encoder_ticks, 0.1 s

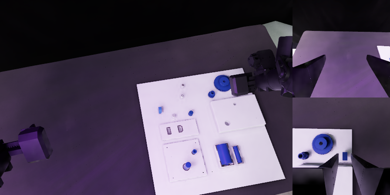R joints -22 114 84 -36 -9 -19, 441 -402 64, 43 -1 -90, -3 -100 0, 25. L joints 0 71 73 -45 1 -1, 352 245 267, 74 -2 -68, 0 -100 3, 86. Camera 157 -4 754, 40 -8 -91, -21 -98 -1
1793,3342,3001,1642,1944,1834,25,2047,2856,2880,1538,2062,2036,86

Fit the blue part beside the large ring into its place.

1793,3352,2989,1667,1945,1837,26,2047,2856,2880,1538,2062,2036,86
